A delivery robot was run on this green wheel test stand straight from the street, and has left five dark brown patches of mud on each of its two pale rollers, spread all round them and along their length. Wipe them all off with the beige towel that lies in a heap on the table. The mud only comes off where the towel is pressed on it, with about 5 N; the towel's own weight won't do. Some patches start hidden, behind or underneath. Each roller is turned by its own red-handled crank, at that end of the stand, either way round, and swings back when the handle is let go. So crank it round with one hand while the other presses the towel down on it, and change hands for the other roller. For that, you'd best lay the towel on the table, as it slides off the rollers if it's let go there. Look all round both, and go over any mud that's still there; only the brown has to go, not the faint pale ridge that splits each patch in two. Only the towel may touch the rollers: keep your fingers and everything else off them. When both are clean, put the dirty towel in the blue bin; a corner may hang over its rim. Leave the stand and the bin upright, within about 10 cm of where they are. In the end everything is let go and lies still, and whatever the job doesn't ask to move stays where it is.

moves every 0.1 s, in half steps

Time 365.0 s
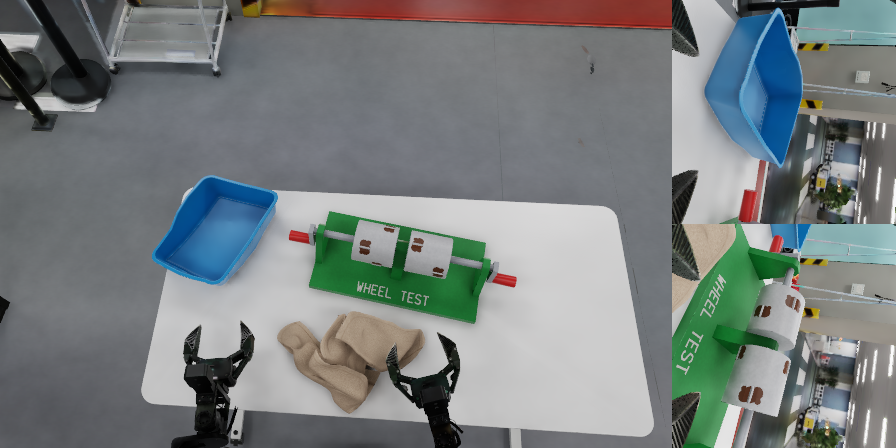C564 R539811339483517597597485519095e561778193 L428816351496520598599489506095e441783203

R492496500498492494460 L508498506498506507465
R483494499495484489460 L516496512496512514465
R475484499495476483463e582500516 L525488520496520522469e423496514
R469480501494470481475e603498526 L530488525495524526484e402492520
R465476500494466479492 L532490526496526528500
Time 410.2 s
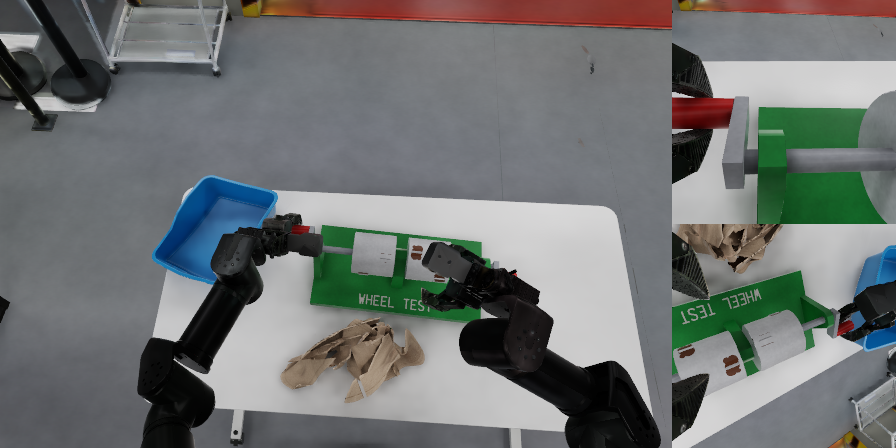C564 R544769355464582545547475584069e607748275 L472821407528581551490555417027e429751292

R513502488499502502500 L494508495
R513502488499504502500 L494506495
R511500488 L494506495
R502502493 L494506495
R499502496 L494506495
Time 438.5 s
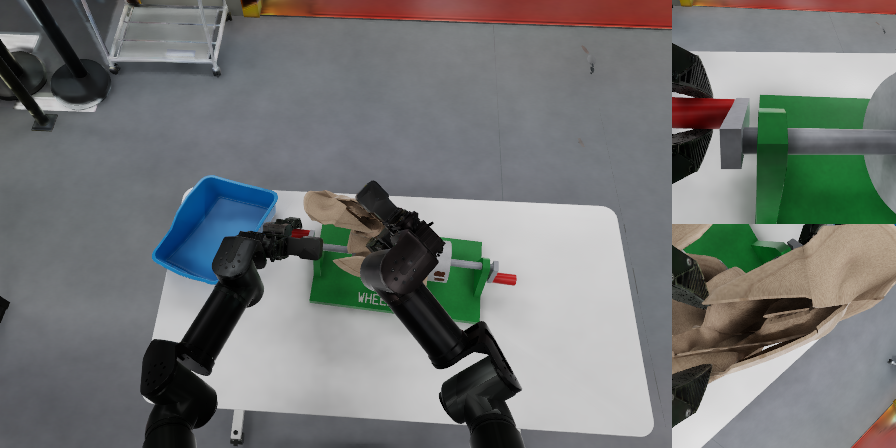C564 R522787388481587546571480568053e557753293 L472825406527582550490554417027e430752292

R495514491 L497508497
R495514491 L499508496
R495514491 L497506497
R495514491 L497506497
R493514492 L495520483
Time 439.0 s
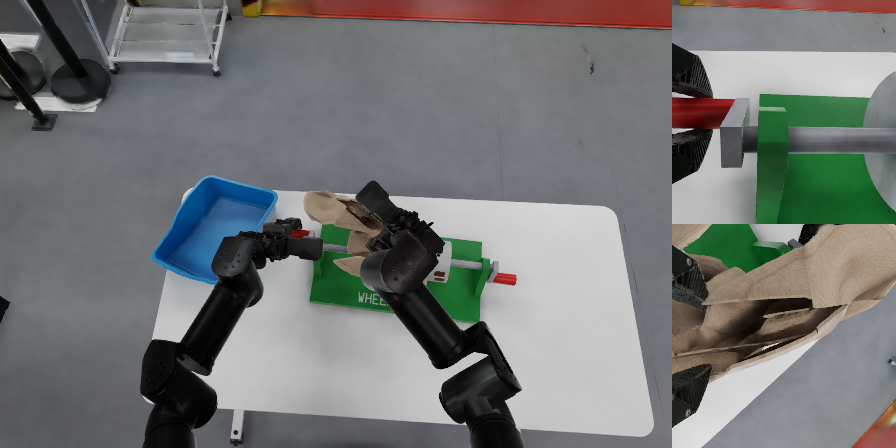C564 R522787388481587546571480568053e557753293 L472825406528582550490554417027e430752292

R491514492 L492536467
R489514491 L490538451
R489516491 L491530446
R489516491 L490516445
R489516491 L490504445
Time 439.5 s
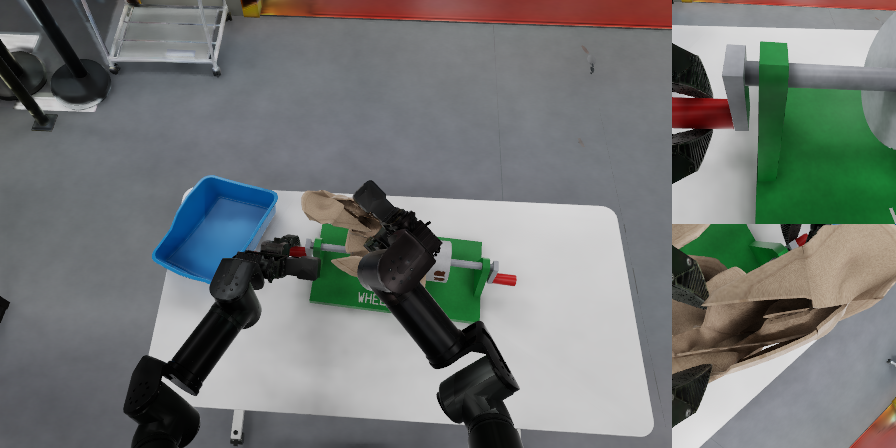C564 R521787388481587546571479568053e556753294 L470830397527582551490555417027e422759285

R491514490 L492490452
R491516490 L493484462
R493516492 L494482473
R493516492 L496488487
R495514491 L497488490
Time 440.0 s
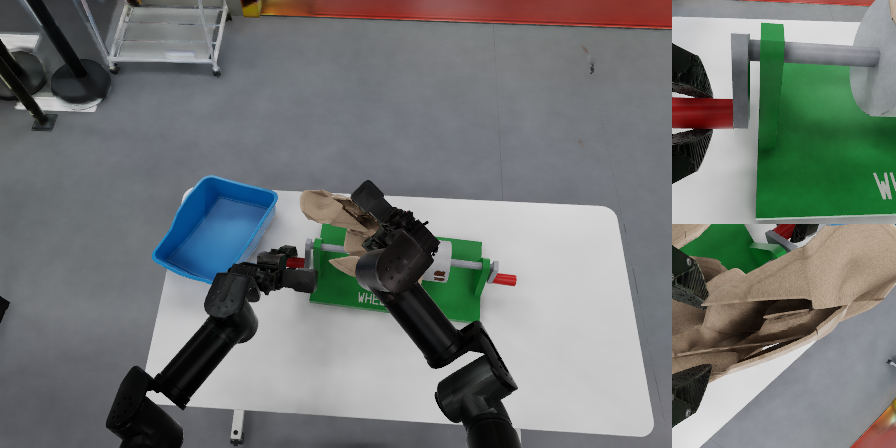C564 R520787389481587546571479568053e555753294 L469828388527582550490554416027e414761278

R495514491 L497484490
R493514492 L498482492
R493514492 L496482495
R493514490 L496482495
R493514490 L496482495
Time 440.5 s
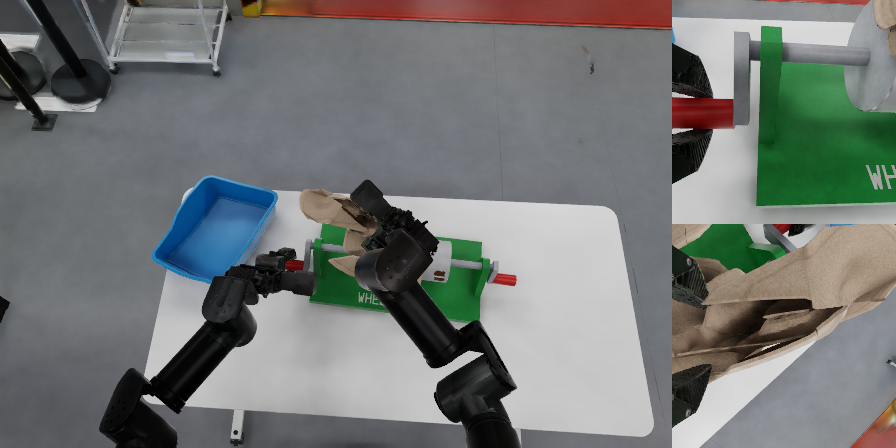C564 R520787389481587546571479568053e554752294 L469825385527583549490553416027e412761277

R495514491 L497484497
R495514491 L498488501
R495514491 L499492502
R495514491 L499492502
R495514491 L499492502
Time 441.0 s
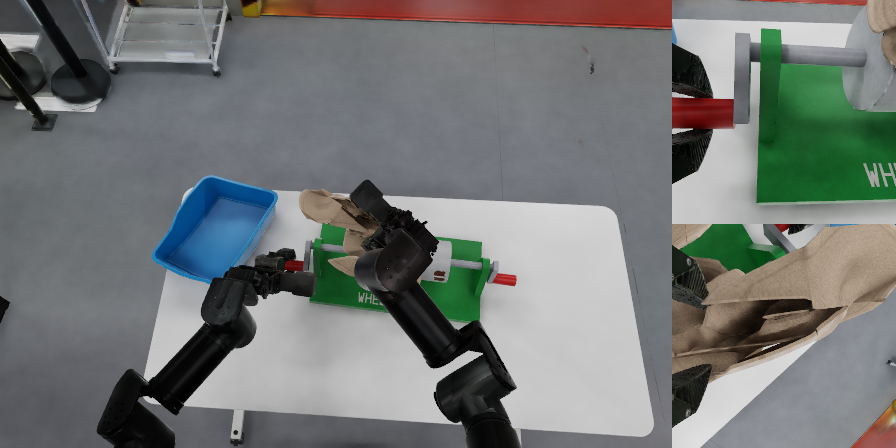C564 R519787389481587546571480568053e555752294 L469824384527583549490553416027e411761276

R495514491 L499492504
R495514491 L499494504
R495514491 L499494504
R495514491 L499494504
R510494478494494500490 L498488501
R524476466491486498490 L498484499
R538464460493482496490 L498482499
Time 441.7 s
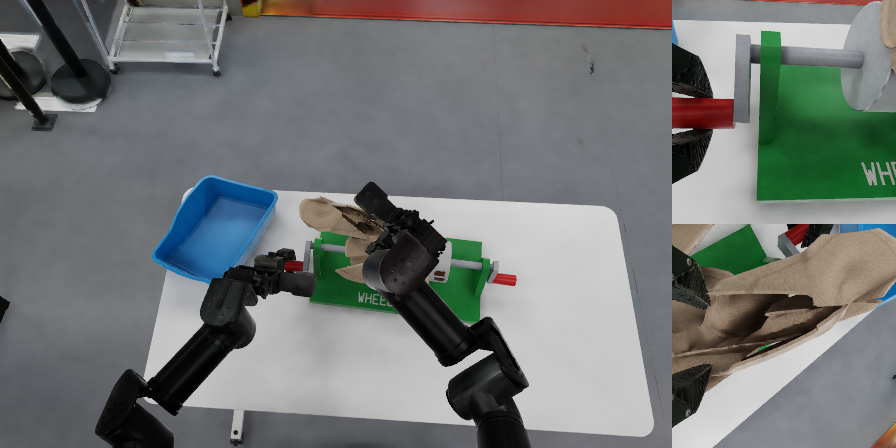C564 R522785383478589540566483573053e561751295 L469823384527583549490553416027e410760276

R541450461496478495490 L498482501
R535452463496478495490 L499482502
R528474452494476493490 L499482502
R519490436492472494490e579476492 L499480504
R512500447494478495490e566476491 L499482504
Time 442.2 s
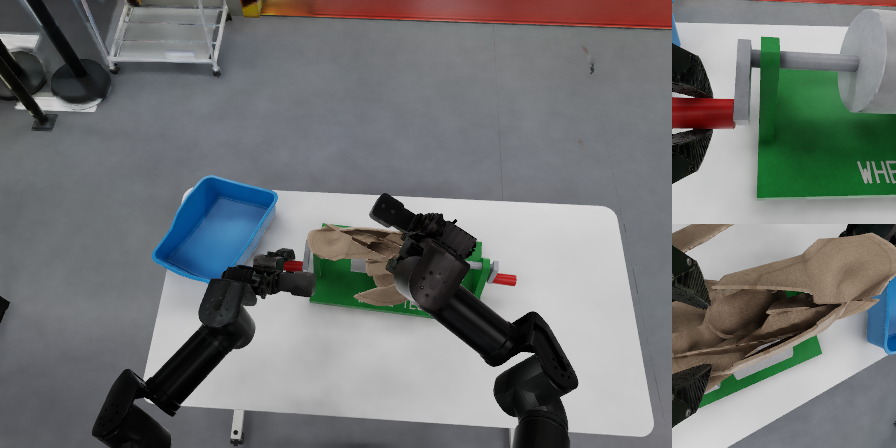C564 R529779371475592529549486586053e580746294 L468821383527583549490553416027e409760276

R509504452496480495490 L497480505
R501518437494476493490 L498478507
R503522437493478496490 L498480507
R500524435493476496490e544494481 L498478507
R496528428491474496490e546490480 L498476507
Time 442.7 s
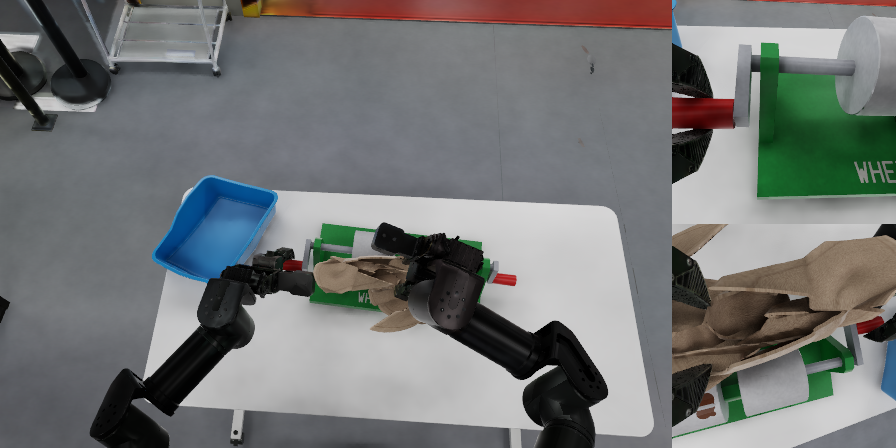C564 R530784357474595519531489594052e591745290 L468818382527583549489553416027e409760276

R498522436492476494490 L498478509
R492530442492476494490 L498478509
R485542442490472495490 L499476511
R488540449491478496490e520496490 L499476511
R483544461493480496490e512492497 L499476511
